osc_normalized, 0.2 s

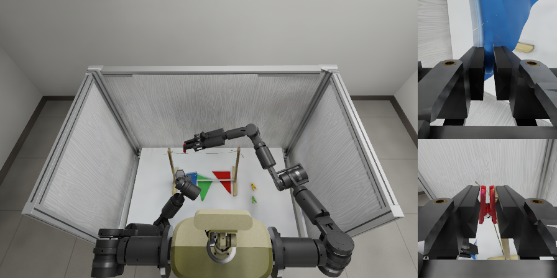R 522 160 527, -3 93 -35, 98 -3 -17, 16. L 438 212 317, 48 13 -86, -86 -8 -50, 8. Camera -124 26 1543, 56 2 -83, 1 -100 -1

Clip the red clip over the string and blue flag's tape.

[0.000, 0.000, 0.000, 0.000, 0.000, 0.000, 0.62, 0.026, 0.001, 0.195, -0.047, 0.016, 0.063, 1.00]
